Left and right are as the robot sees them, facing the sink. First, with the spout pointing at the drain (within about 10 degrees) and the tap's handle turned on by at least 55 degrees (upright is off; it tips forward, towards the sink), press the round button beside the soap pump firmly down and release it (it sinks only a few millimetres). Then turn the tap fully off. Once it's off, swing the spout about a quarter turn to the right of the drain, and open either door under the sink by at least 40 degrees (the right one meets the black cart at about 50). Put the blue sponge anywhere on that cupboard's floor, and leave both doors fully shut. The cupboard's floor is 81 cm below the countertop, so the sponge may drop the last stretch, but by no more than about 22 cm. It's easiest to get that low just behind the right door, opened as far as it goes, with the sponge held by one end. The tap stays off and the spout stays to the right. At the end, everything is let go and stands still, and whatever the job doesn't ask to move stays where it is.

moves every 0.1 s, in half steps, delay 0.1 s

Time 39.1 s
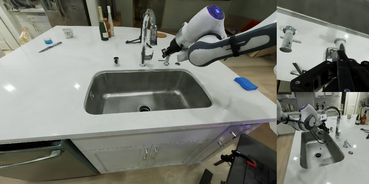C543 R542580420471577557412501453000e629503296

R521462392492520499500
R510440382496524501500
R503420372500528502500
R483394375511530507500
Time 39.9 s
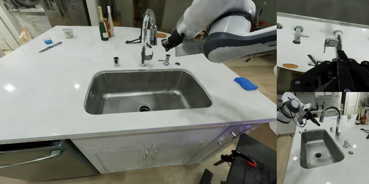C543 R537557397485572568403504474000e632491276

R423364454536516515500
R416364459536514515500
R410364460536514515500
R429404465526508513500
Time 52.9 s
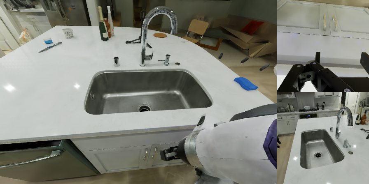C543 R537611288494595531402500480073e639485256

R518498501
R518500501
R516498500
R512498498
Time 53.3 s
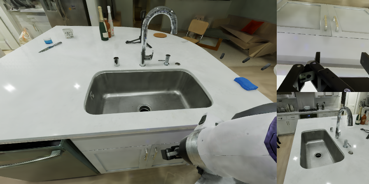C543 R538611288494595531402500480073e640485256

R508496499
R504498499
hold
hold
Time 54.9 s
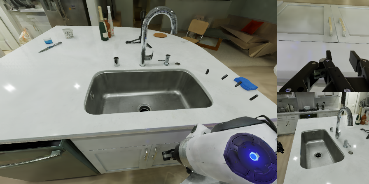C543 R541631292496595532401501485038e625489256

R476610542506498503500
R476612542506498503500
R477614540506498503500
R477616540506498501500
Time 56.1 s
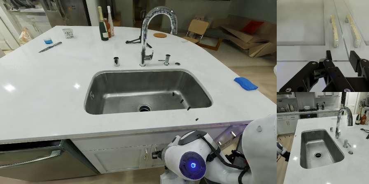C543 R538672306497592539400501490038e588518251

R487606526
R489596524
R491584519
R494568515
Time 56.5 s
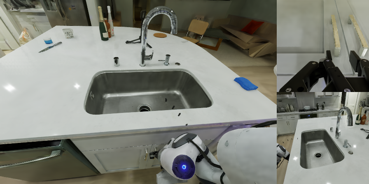C543 R536684310497591541400501490038e581530250

R496560513
R497554510
R499550508
R501548506494498503500
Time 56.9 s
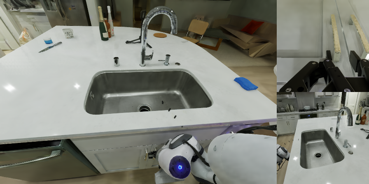C543 R535689313497590543401501489038e578536250

R503548506494498503500
R505548503494498501500
R505548503
R504542501494498501500
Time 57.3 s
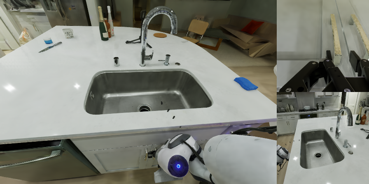C543 R535692314496590543401501489038e577539250

R506538497494498501500
R505534493494498501500
R507530491492498501500
R507530491492498501500
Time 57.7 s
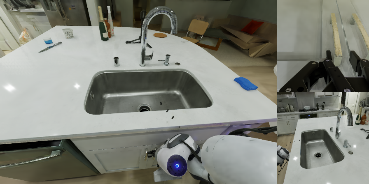C543 R535693315496590543401501489038e577541251

R507528491492500501500
R507526493494500501500
R505520495
R501510496
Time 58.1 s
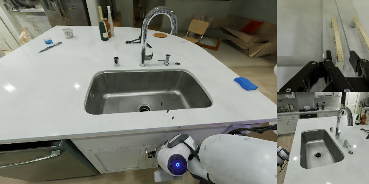C543 R536696314496591541401500489038e576543252

R500504498
R498498498
R498496498
R500496500
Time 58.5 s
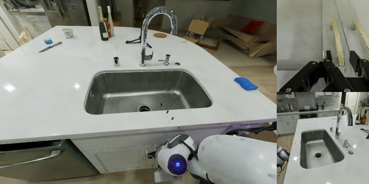C543 R535697314496591540401500489038e576544253

R502496500
R502496500
R502496500
R502496500
R502496500
R502496500
R502496500500500500462
R502496500500500500462
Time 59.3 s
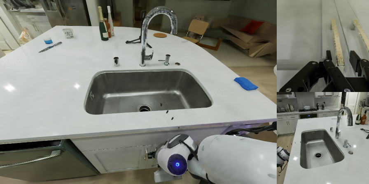C543 R535697314495591540401500489037e576544253

R502496500500500500465
R502496500500500500474
R502496500500500500484
R500496500500500500487
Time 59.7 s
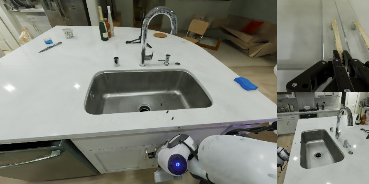C543 R536697314496591540401500489013e576544252

R500496500500500500487
R500496500500500500487
R500496500
R500496500
R500496500
R500496500
R500496500
R500496500
R500496500
R500496500
R503496490500496500490
R503496479500494500490
R509496460500488500490
R513496446500482500490
R517496433502478500490
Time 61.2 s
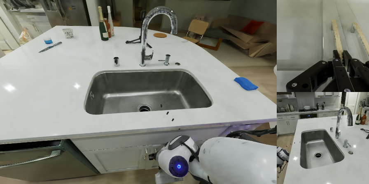C543 R536697311495592539401501486013e576544250

R519496433502478502490
R514496456504482501490
R511496464505484503490
R509496475505486503490
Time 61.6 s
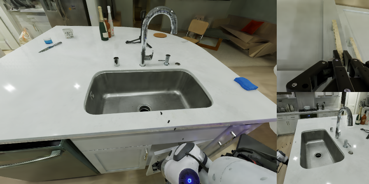C543 R539697300492592538403501476013e577545239

R507496481503488504490
R503496490503490504490
R501496494503492504490
R500496498503494504490
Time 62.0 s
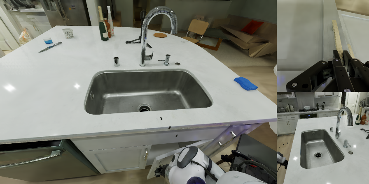C543 R542697294490592537405501470013e578546231

R500496498505494503490
R500496498505494503490
R500496498505494503490
R500496498505492503490
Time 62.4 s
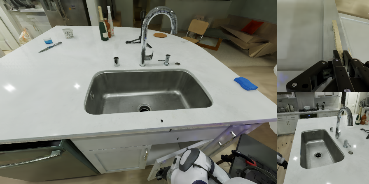C543 R543697291489592537405501467013e578547228

R497496505505494505490
R493496509505496505490
R492496515505498505490
R489496520505500505490
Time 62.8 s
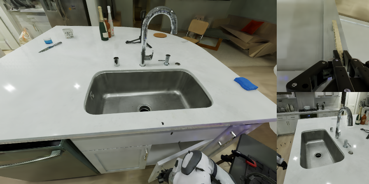C543 R544697289488592536406501465013e579548224

R489496522505500503490
R489496522
R489496520
R490496517
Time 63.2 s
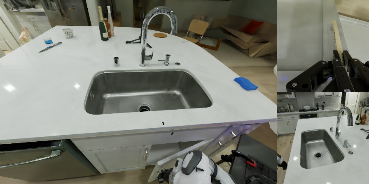C543 R544697290487592537406501466013e579549224

R492496515
R493496509
R497496505
R498496502
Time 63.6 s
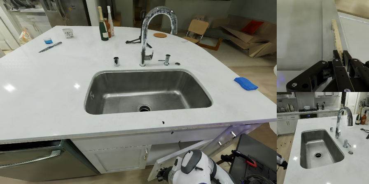C543 R543697291486591538406500465013e579550223

hold
hold
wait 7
R500496500500498500514
R500496500500498500513
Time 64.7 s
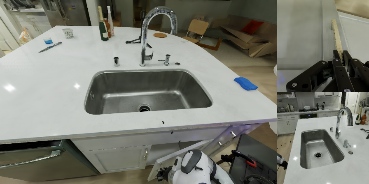C543 R543697291486591538406500465013e579550223

R500496500500498500513
R507508489498500498506
R517524477494502497500
R519530479494502497500
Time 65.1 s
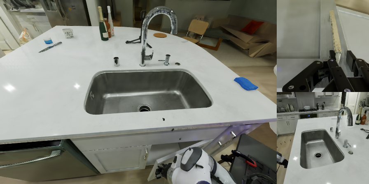C543 R540693294484590540407500464026e580549222

R514526484
R507520493
R500514502
R497508506
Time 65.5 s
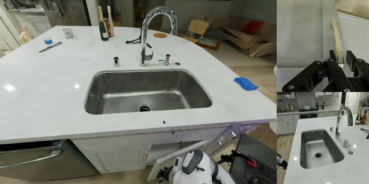C543 R543696291486591538407501464026e580549222

R495506505
R493460495
R498414486496498501500
R494376497494498499500
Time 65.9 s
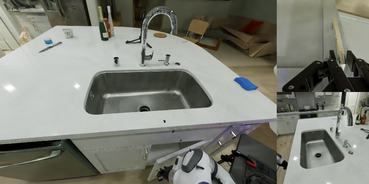C543 R543695291486592538406500465026e580547224

R496348513494500497500
R492374542494502497500
R489410564494502497500
R486450577494500497500
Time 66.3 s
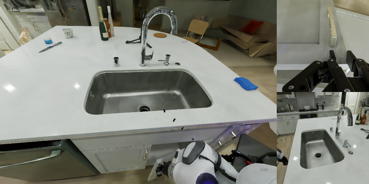C543 R539680295486592536406499465026e582532233

R492476558495498497500
R485508551
R480532543
R483556525499496496500
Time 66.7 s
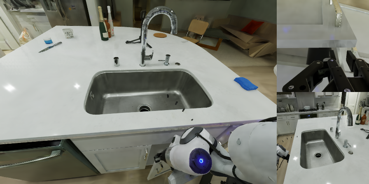C543 R538676306486593534406498466026e583526248

R489574512501496496500e467570511
R497568496501494496500
R502552484499494496500
R501532476
